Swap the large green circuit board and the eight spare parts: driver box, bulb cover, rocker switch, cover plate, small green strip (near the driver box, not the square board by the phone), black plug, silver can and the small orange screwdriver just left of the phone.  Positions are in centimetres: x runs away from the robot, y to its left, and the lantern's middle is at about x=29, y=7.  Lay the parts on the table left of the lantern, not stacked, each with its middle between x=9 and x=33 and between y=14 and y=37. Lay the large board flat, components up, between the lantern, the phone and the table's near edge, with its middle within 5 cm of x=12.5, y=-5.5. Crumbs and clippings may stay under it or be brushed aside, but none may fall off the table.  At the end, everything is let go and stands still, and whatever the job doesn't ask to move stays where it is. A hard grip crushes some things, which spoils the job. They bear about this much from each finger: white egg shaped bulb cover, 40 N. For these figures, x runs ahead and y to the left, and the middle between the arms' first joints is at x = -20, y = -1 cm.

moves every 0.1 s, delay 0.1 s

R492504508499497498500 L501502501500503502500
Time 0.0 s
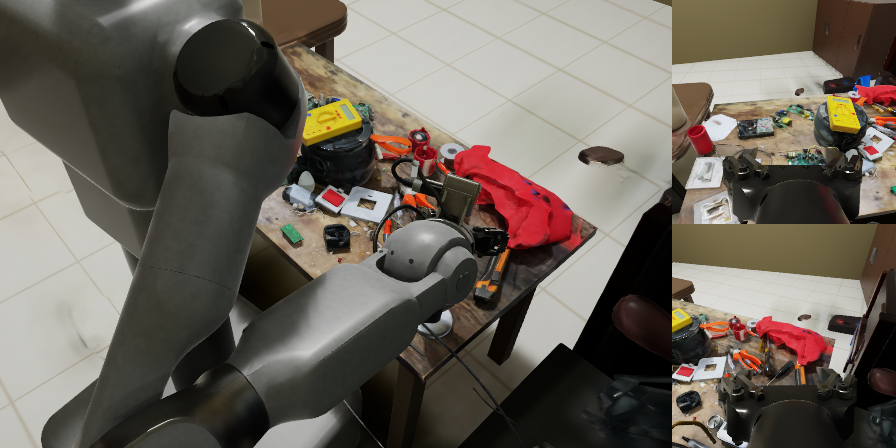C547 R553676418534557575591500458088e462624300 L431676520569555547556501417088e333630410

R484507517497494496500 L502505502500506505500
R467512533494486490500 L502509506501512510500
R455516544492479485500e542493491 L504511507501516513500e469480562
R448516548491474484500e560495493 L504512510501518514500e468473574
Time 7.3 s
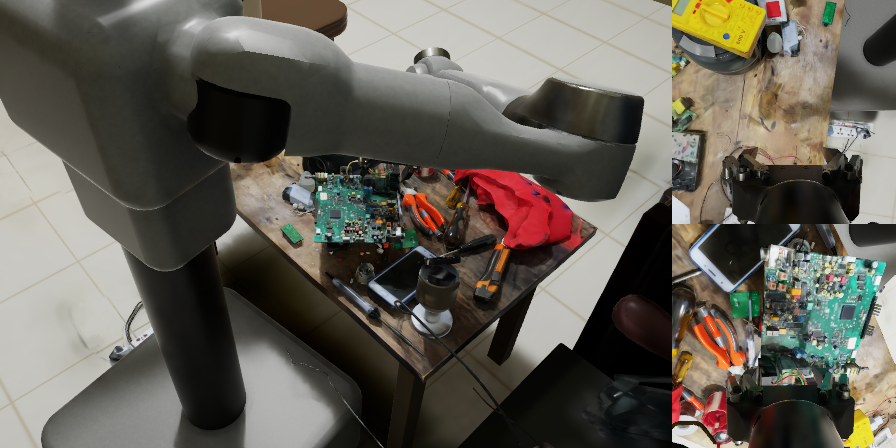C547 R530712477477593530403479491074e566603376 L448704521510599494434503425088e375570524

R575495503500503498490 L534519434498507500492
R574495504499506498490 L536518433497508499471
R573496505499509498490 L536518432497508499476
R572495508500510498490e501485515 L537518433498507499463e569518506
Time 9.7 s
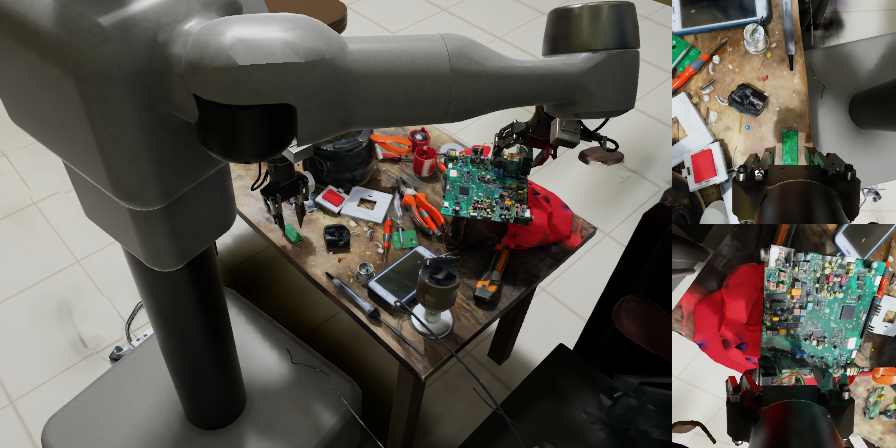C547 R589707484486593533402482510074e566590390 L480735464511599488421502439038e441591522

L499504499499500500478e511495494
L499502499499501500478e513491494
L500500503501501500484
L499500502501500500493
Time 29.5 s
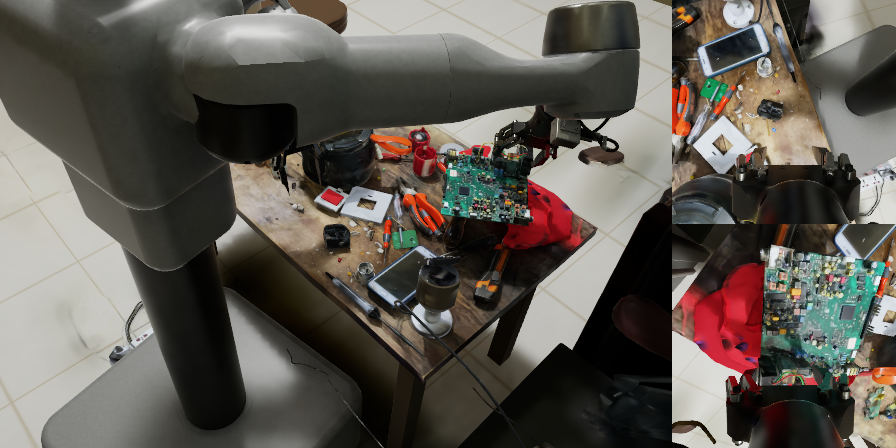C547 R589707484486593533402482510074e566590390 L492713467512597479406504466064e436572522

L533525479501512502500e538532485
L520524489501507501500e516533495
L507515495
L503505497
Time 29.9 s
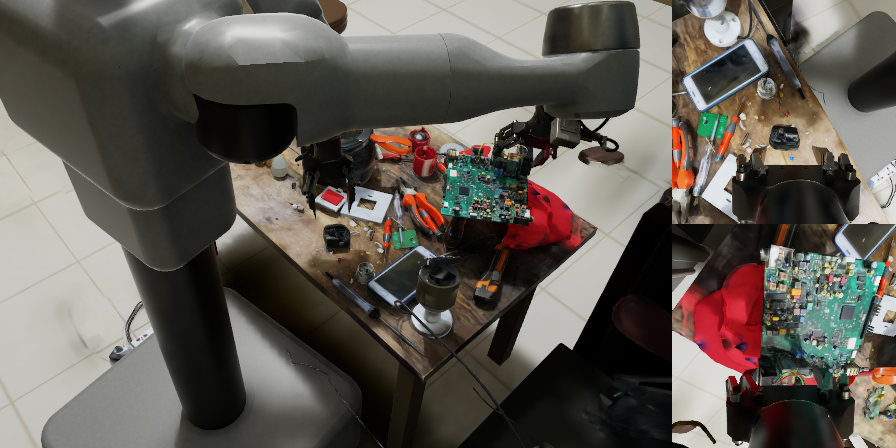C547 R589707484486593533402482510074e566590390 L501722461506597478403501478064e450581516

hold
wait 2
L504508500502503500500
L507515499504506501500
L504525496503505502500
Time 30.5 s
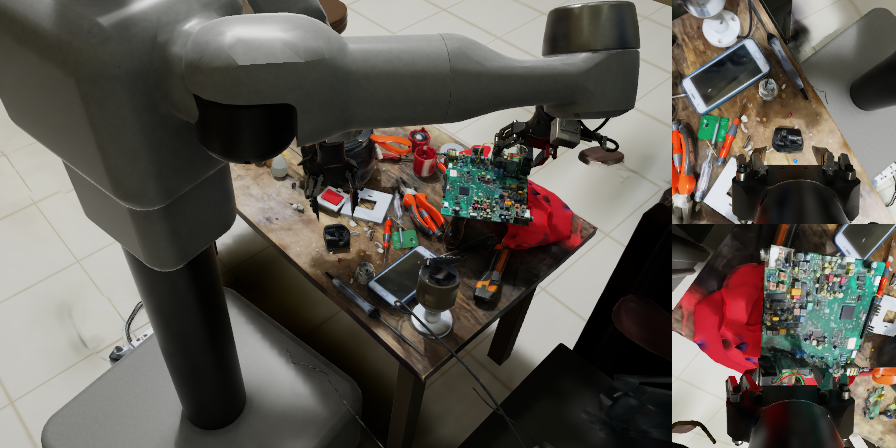C547 R589707484486593533402482510074e566590390 L502724461505598481402502482064e452585515

L501530495e501536499
L498524497e493534505
L499514495
L502505498499500499479
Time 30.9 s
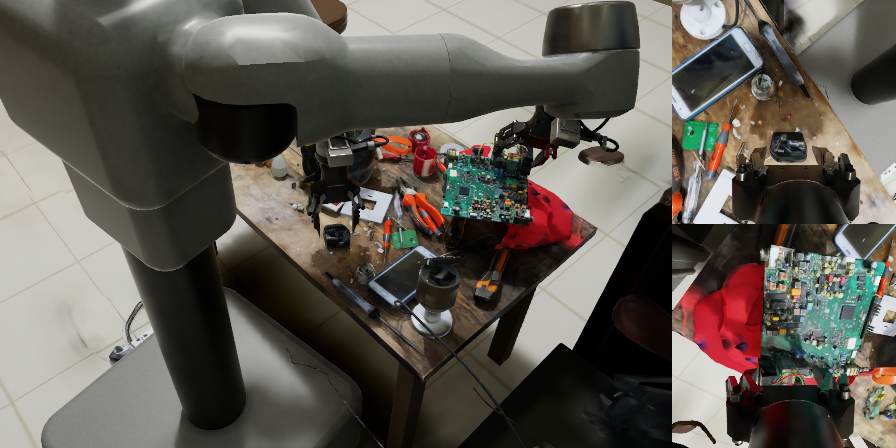C547 R589707484486593533402482510074e566590390 L502733459504598482401501483064e454593514

L501502500500500499479
L500501500500500500485
L499501500500500500493e497504502
L499501500500500500493e497504502
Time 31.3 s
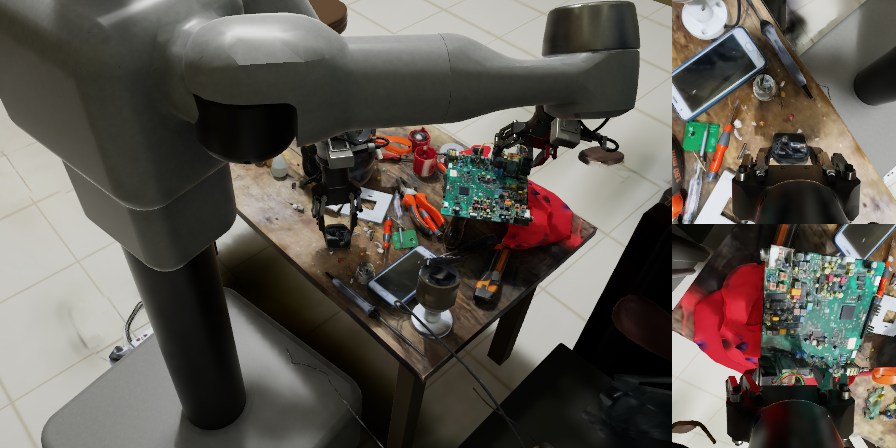C547 R589707484486593533402482510074e566590390 L503733459505598482401502484051e453594514

L500501499499500500493
L499493499500500500460
L497485501
L496478502
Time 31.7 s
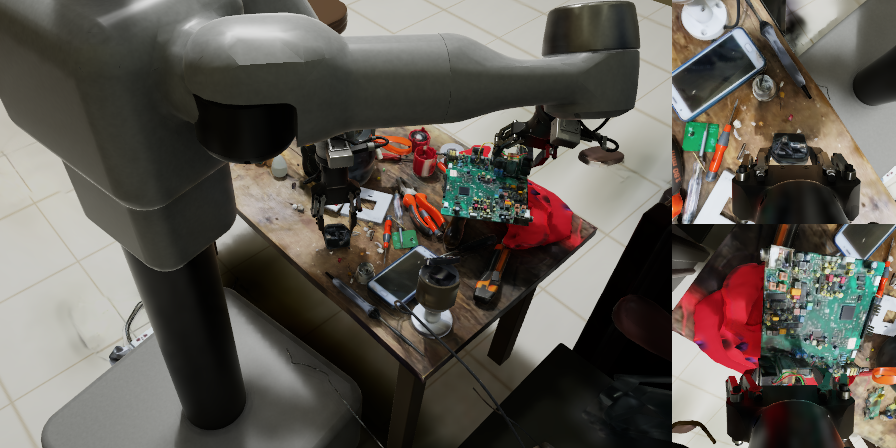C547 R589707484486593533402482510074e566590390 L502731459505598482401501483051e452593515

L495475503
L496484502e489493507
L499493500e493500504
hold
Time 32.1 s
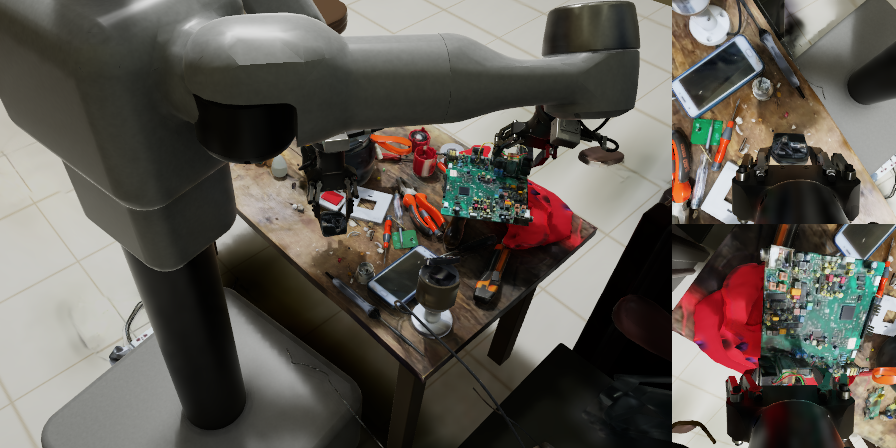C547 R589707484486593533402482510074e566590390 L501725460505598482401502483051e449589517

hold
hold
hold
hold
hold
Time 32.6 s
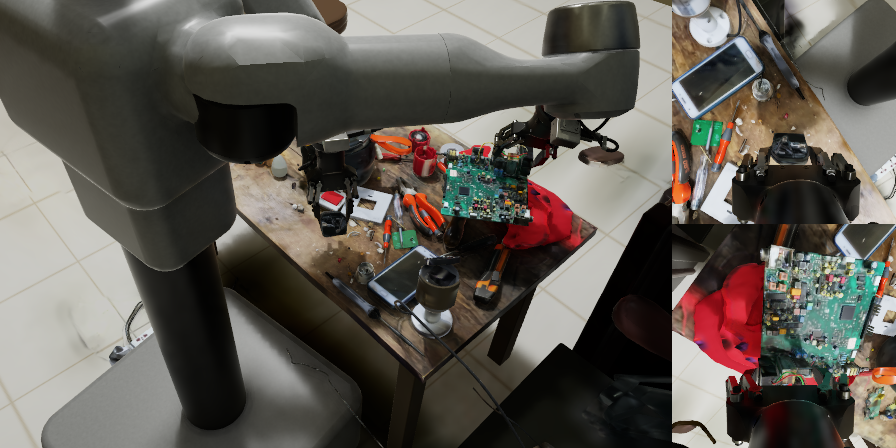C547 R589707484486593533402482510074e566590390 L501725460505598482401502483051e447589518

hold
L491497507500498500490
L482494513500497500490
L466488527500492500490
L454484536500488500490
L446482545500484501490
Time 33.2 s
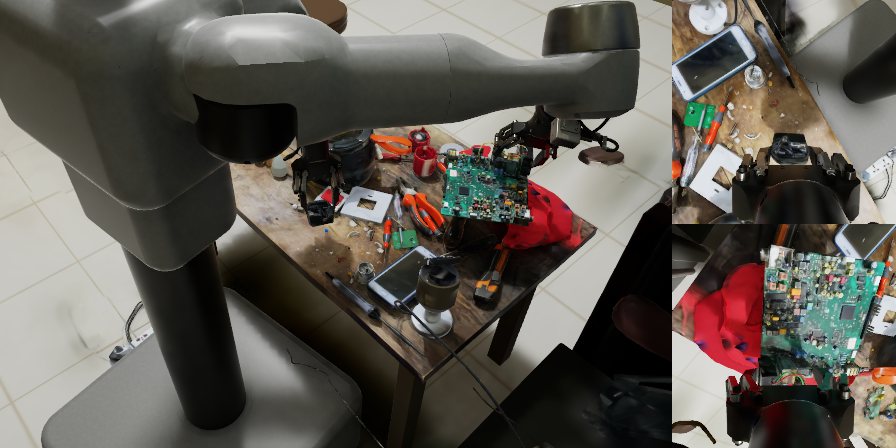C547 R589707484486593533402482510074e566590390 L489721470507598482404502473051e434585524

L447481546500482501490
L452482552500480500490
L455484554500480500490e433472503
L465488561500481500490e445475498
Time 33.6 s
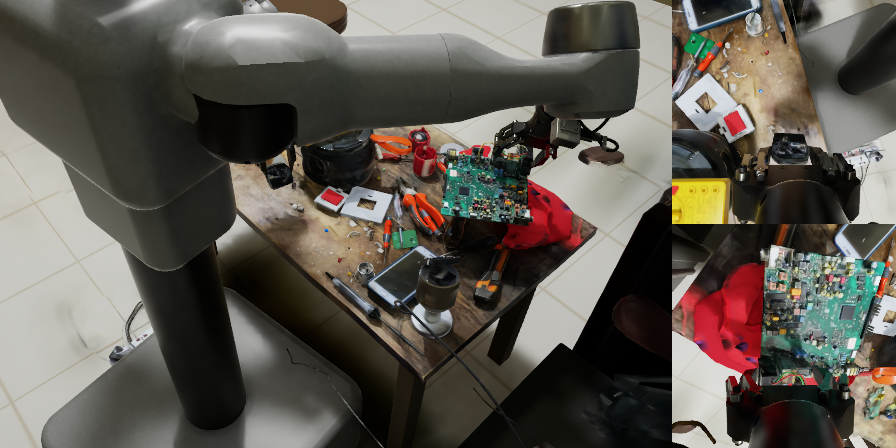C547 R589707484486593533402482510074e566590390 L469714490511598484415501448051e408577530

L473492568501482500490
L493504571501483500490
L509515567501485500490
L526531554501487500490
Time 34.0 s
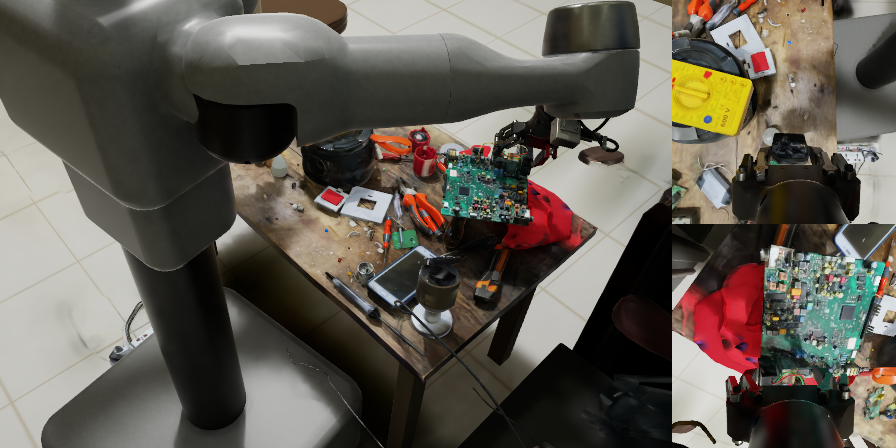C547 R589707484486593533402482510074e566590390 L465715515514598487428501430051e397575530

L534543542501489500490
L524543522500494500490
L510537512501496500490
L502522504
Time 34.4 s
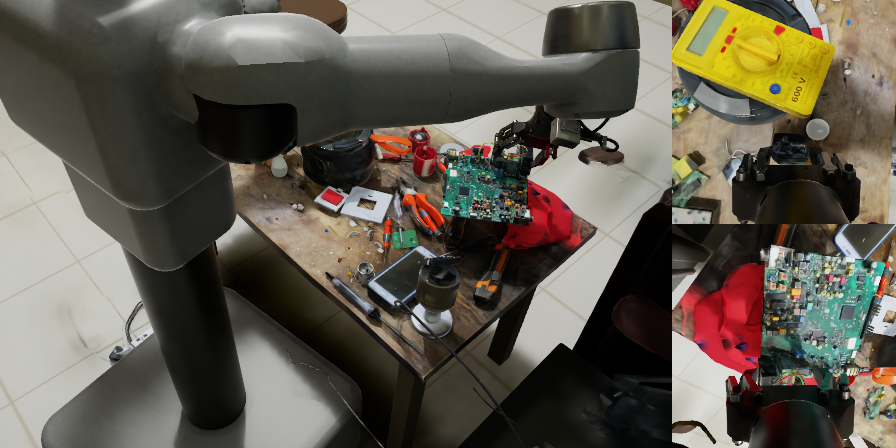C547 R589707484486593533402482510074e566590390 L474730525515598489436501423051e406585531

L501511501
L503503502500500499514
L502501501500500499512
L502500501500500500510
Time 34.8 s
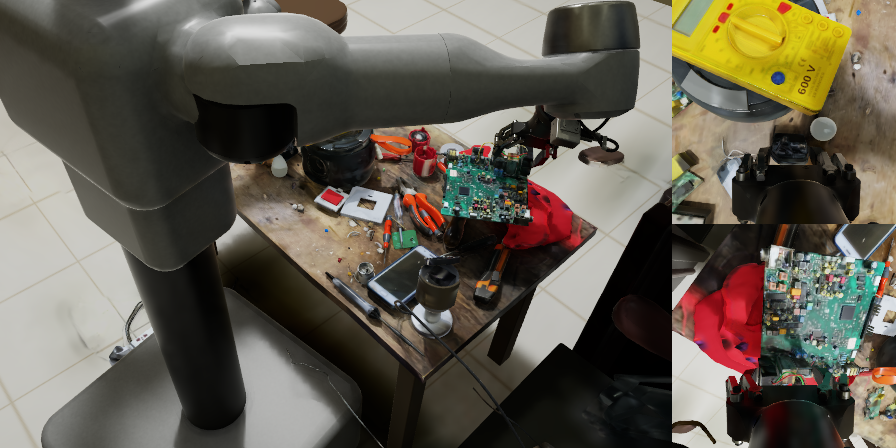C547 R589707484486593533402482510074e566590390 L474733525515598489436501423059e408588531

hold
hold
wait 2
L499488502
L497476503
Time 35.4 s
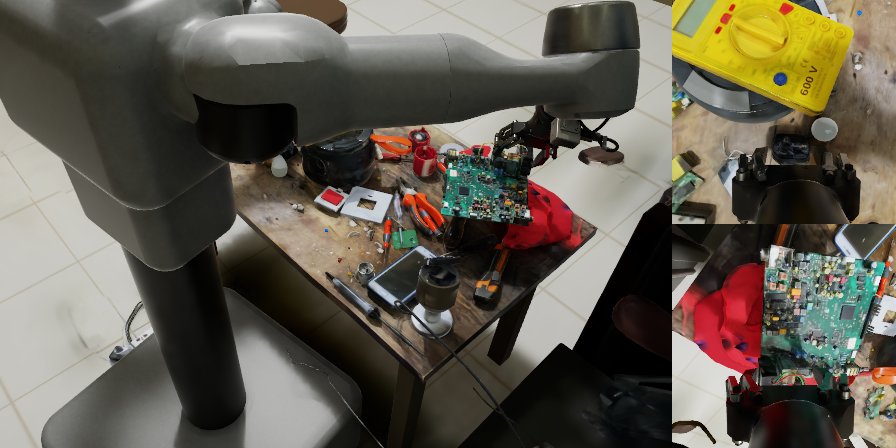C547 R589707484486593533402482510074e566590390 L474732525515598489436501423061e406586531

L491463500500501499500
L486457495500503499500
L476462472499506499500
L471469452499508499500
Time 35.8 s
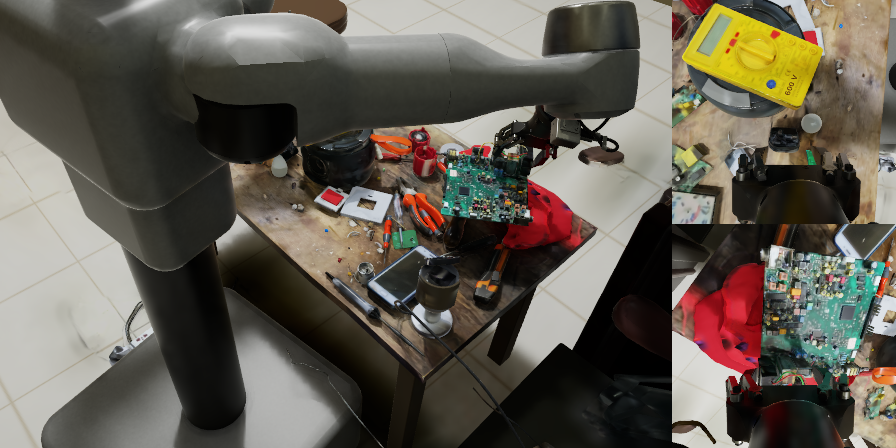C547 R589707484486593533402482510074e566590390 L470717523516598489434502425061e399578530

L478483431498511500500
L493491424498513499500
L511497422497515499496
L523501425497515499500
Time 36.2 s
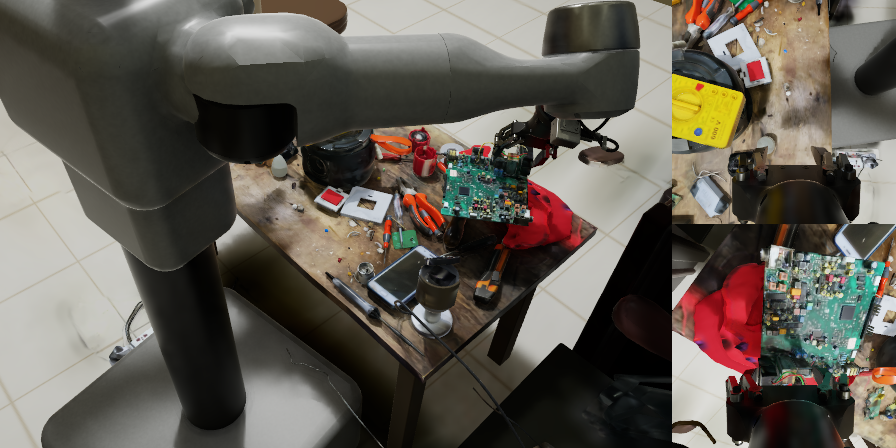C547 R589707484486593533402482510074e566590390 L465713496514598484423501437060e399574529

L537503432497516498492e565507499
L543505436497516498494e574507494
L550505444498516498492
L553506447498516499494
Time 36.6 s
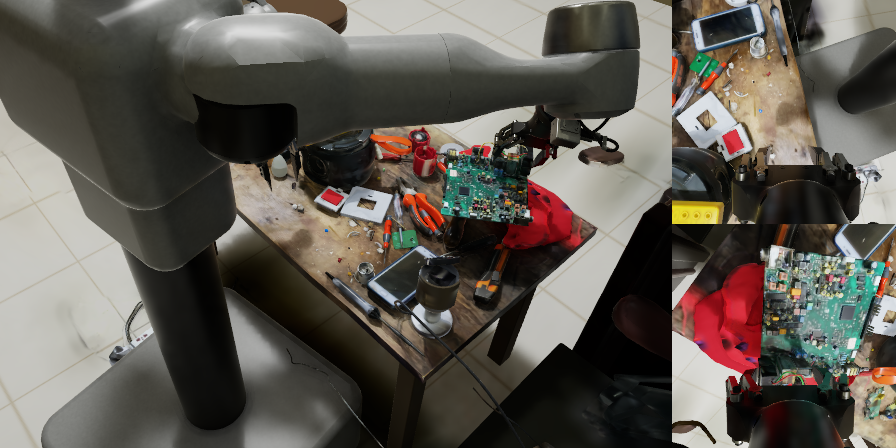C547 R589707484486593533402482510074e566590390 L482714470513597477411501455052e423578527

L556507450499515499495
L559508452499514498500
L558510455498512498500
L557513459499511498500
